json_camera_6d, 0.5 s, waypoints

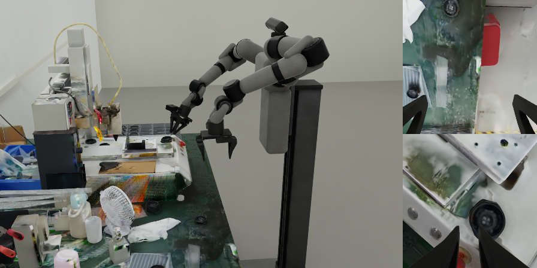R -134 -13 2147, -46 89 -7, -72 -33 61, 20. L 54 80 1582, 4 94 33, 99 -8 11, 89. Camera 931, 0 -94 -34
{"right": {"position": [-0.134, -0.013, 2.147], "rotation": [-0.517, -0.332, -0.789, -0.722, -0.326, 0.610], "gripper": 0.020}, "left": {"position": [0.054, 0.080, 1.582], "rotation": [-0.130, -0.325, 0.937, 0.991, -0.081, 0.109], "gripper": 0.089}}

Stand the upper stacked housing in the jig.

{"right": {"position": [-0.158, 0.020, 2.147], "rotation": [-0.662, -0.326, -0.675, -0.552, -0.397, 0.733], "gripper": 0.021}, "left": {"position": [0.054, 0.080, 1.582], "rotation": [-0.131, -0.324, 0.937, 0.991, -0.082, 0.110], "gripper": 0.089}}
